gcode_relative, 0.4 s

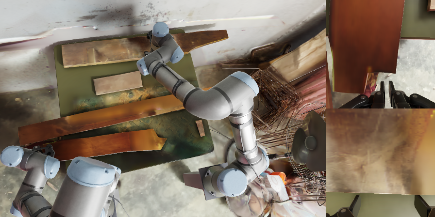R 735 -125 11, 0 0 -100, 1 -100 0, 88. L 273 526 30, 0 1 -100, -100 -5 0, 11. Camera 120 86 1239, 25 -15 -96, -20 -97 10

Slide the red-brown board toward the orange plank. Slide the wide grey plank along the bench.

T1 G91 G1 X9.5 Y-0.3 Z0.0
T2 G91 G1 X0.3 Y-24.5 Z0.1 A-0.2 B1.0 C0.1 S9.7
